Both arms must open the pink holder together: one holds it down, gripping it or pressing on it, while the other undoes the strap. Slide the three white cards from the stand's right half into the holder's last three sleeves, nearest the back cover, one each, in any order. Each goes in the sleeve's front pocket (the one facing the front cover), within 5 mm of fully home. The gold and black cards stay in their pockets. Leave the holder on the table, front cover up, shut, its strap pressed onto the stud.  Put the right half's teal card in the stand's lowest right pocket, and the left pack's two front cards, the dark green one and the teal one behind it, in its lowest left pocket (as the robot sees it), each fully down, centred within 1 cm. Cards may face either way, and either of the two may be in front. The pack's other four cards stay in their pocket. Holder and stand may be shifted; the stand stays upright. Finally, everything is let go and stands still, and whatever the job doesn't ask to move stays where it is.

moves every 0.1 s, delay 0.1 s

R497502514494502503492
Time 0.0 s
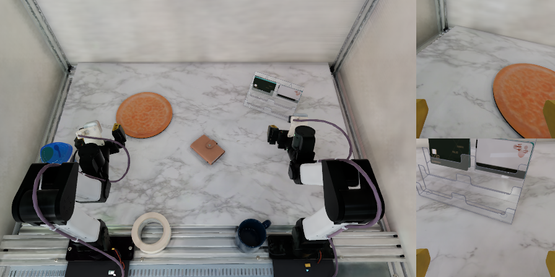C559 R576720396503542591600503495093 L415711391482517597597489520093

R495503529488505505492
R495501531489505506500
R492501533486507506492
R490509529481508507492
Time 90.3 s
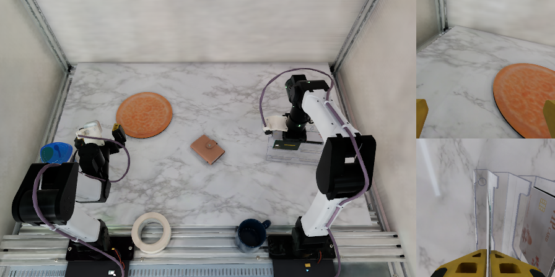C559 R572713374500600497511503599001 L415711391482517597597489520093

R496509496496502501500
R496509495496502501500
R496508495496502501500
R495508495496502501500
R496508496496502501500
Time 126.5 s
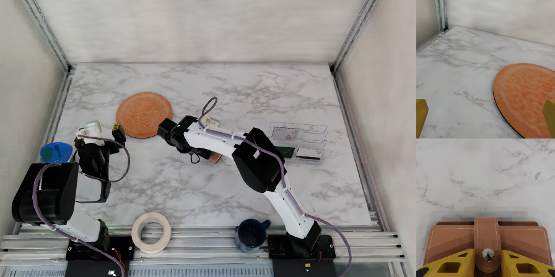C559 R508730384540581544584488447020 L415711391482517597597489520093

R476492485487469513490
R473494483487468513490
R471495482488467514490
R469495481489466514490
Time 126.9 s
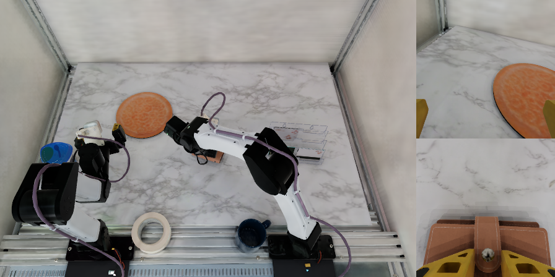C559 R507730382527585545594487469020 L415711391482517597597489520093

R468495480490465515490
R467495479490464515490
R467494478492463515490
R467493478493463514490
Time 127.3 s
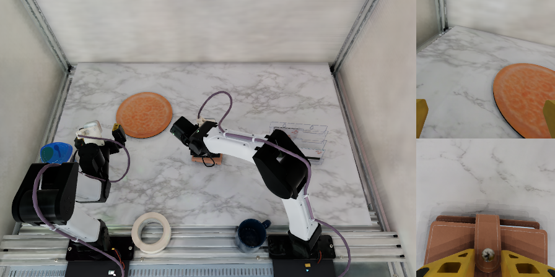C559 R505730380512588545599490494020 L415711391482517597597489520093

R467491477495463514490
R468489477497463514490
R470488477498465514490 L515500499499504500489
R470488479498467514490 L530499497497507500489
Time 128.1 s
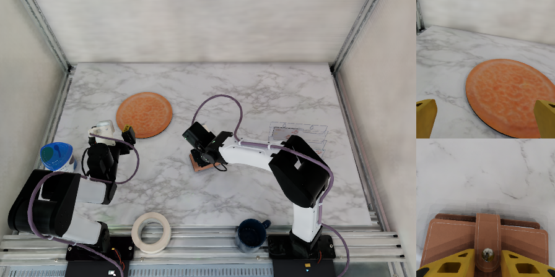C559 R502731374487589544591492541020 L429709390495518598599489507075

R469484479501473516490 L536507487492508501488
R469483479501472516490 L535508485492508501488
R469482479501473516490 L534507485492507501494
R470480478502473516490 L534508483493507502488
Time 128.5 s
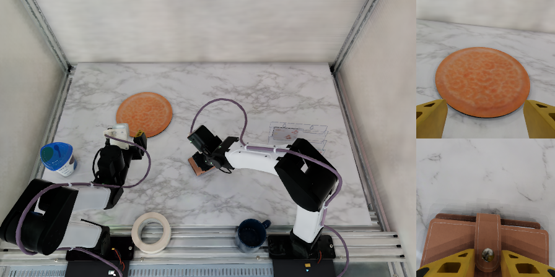C559 R502732371477587544582493557020 L442710386508523597599491495060

R471479478503473516490 L533508482493507502488
R473478479504473516490 L531507482494507503493
R474477480505474515490 L530507479494507503487
R476477481505476515490 L530507477495508503487
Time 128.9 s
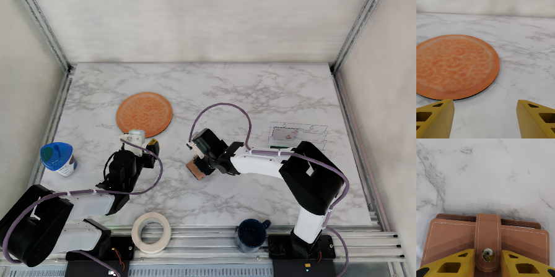C559 R500732367466585541570494571020 L455712379519529594598493482046

R479478484505478514490 L529508477495507503493
R481482487504483513490 L526510475495507503487
R483486489503488511490 L525512473495507504488
R485490491502491510490 L522512473496507504493
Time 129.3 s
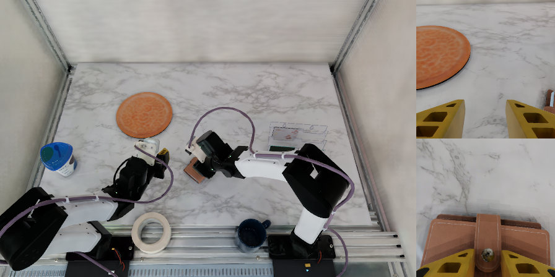C559 R498731365457581538559494580020 L467714371530533590595495470028

R486494492501493509490 L520514471496507505487
R487498492500493508490 L517517469496507506487
R488500491500494508490 L514518469496507506493
R488501491500494507490 L506515478497504505500
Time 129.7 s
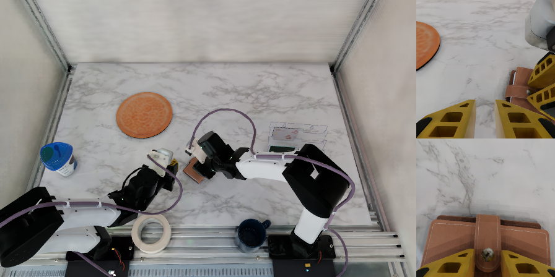C559 R497731365454580539558494581020 L478716362541535584590497457013

R488500492500494507490 L502514482498502505487
R489500492499495506490 L500513484498501504487
R489500491499495505490 L501513483498502504500
R490500491499495505490 L499513485498502504500
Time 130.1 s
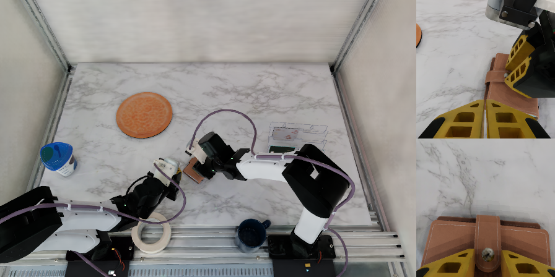C559 R496732365452579539557494582020 L482718356546537581587499451000

R490500492499495505490 L497513488498501504500
R490500491499495505490 L497512489498500504500
R490500491499495505490 L497511491498500504500
R490500492499495505490 L496512491498500504500
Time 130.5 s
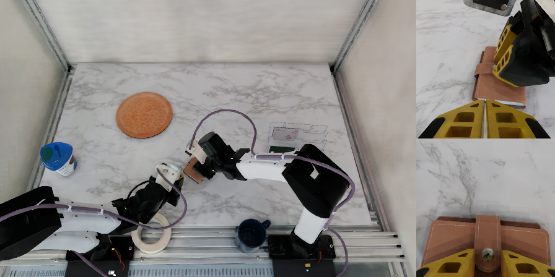C559 R496732365452579539557494582020 L484719352549538579585500447000

R490500492499495505490 L496513491498500505500
R490500491499495505490 L495513491498500505500
R490500491499495505490 L494512494498499504500
R490500491499495505490 L492512497498498504500
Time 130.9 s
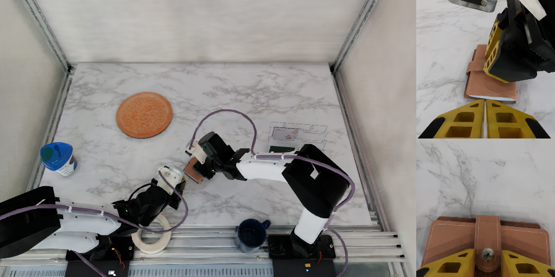C559 R496732365452579539557494582020 L485719350551538577583500445000

R490500492499495505490 L491512498498497504500
R490500492499495505490 L491512498498497504500
R490500492499495505490 L492512498498497504500
R490500491499496505490 L493510498498498504500
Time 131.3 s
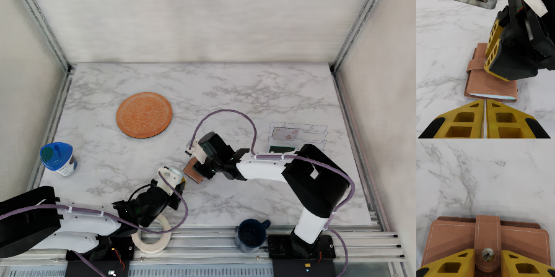C559 R496732365452579539557494582020 L485720349550539578584501446000

R490500492499496505490 L495507499499499503500
R490500492499496505490 L497504500
R490500492499496505490
R490500491499496505490
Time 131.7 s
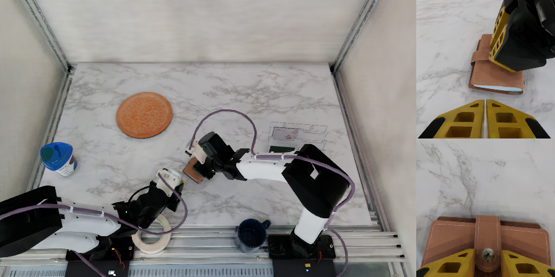C559 R496732365452579539557494582020 L483722349548541578585502447000

R490500492499496505490
R490500492499496505490
R495500496499498502490 L506502509501504500500
R500500499500500500490 L510506516501507499500
R500499499 L513502515501508498500
L520493513503511494500
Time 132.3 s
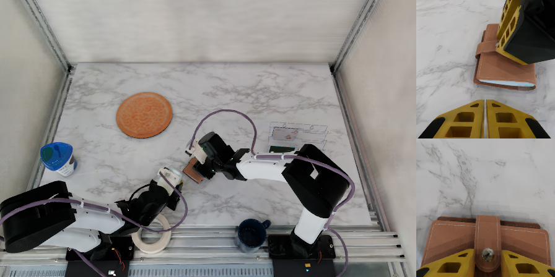C559 R496732365452579539557494582020 L482728352545546577585505447000

L526486512505513492500
L525488514505513492500
L524485512506512492500
L526481511507510491500
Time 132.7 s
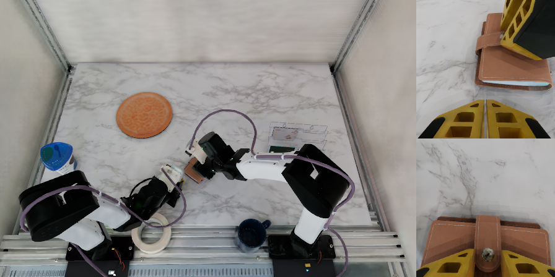C559 R496732365452579539557494582020 L482732355548548573582505443000

L526480510507508491500
L524482511507506491500
L522483512506505492500
L520483512506505492500
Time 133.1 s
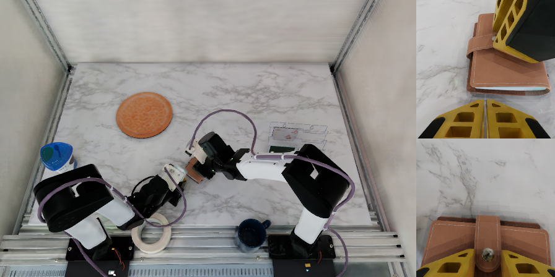C559 R496732365452579539557494582020 L485734356552547571579504439000

L520482512506504492500
L518481510506504492500
L517481508506504493500
L516480508506504493500
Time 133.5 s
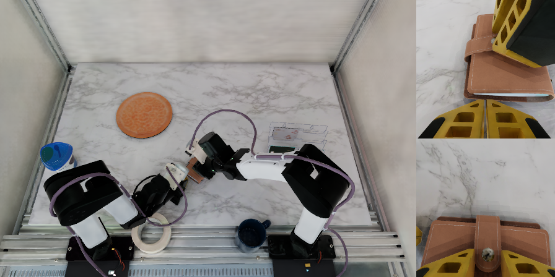C559 R496732365452579539557494582020 L486734357552546571579504439000

L515481507505504494500
L515482507505504494500
L514482507505504494500
L514482507505504494500
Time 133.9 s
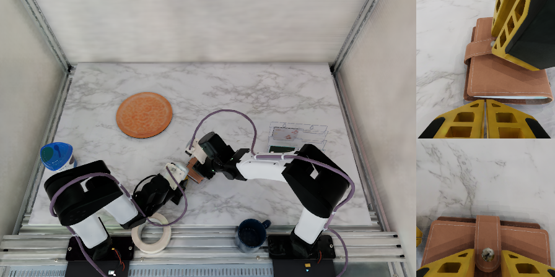C559 R496732365452579539557494582020 L486734357553546572579504439000

L514483506504504494500
L517482507505503494500
L520482509505503493500
R499499498 L521482510505503493500
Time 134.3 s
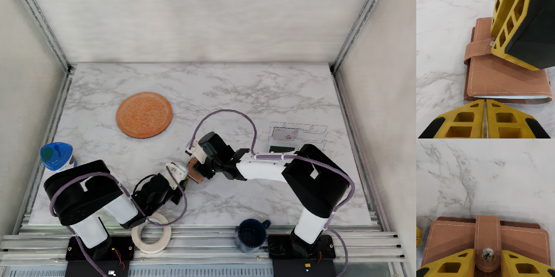C559 R496732365452579539557494582020 L487734357553546571579504438000

R499499498 L523481510505503493500
R498499497 L525481510505503493500
R497499496500497500490 L526481509504503493500
R496499495500496500490 L524481509504503493500
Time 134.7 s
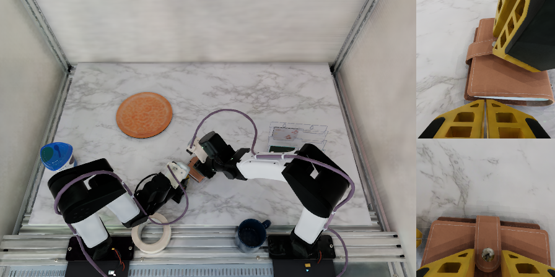C559 R497732366454579541560494580020 L487734359553545572579505439000

R495499494500495501490 L523481508504503493500
R494499493500495501490 L522481507504504493500
R494499493500495501490 L522481507504504493500
R494499493500495501490 L522481506504504493500
R494499493500495501490 L522481506504504493500
R494499493500495501490 L522481506504504493500
R494499493500495501490 L522481506504504493500
R494499493500495501490 L522482506504504493500
R494499493500495501490 L522484506503504493500
R494499493500495501490 L522484506503504493500
R494499493500495501490 L522484506503504493500
R494499493500495501490 L521484506503504493500
R494499493500495501490 L522484506503504493500
R494499493500495501490 L522483506503504493500
R494499492500495501490 L522484506503504493500
R494499493500495501490 L521484506503504493500
R494499492500495501490 L521484506503504493500
R494499492500495501490 L517486503503504494500
R494499492500495501490 L512488500503504494500
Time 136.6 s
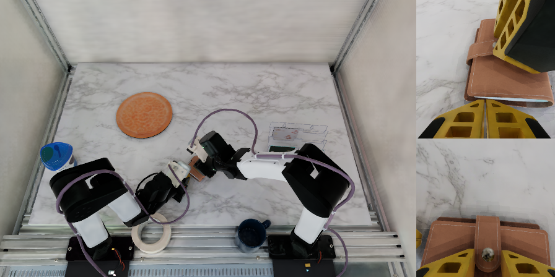C559 R498732367454579541561494579020 L488734359552545573580505440000

R494499492500495501490 L507490497502504494500
R494499492500495501490 L502492494502504495500
R494499492500495501490 L500491491502504495500
R494499492500495501490 L496491489501504496500
R494499492500495501490 L495486490500503498500
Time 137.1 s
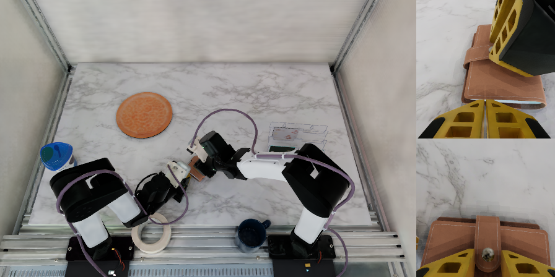C559 R498732367454579541561494579020 L488733358555543572579503438000

R494499492500495501490 L498476493501502498500
R494499492500495501490 L502480497
R494499492500495501490 L502494498497502503500
R494499492500495501490 L503508501496501506500
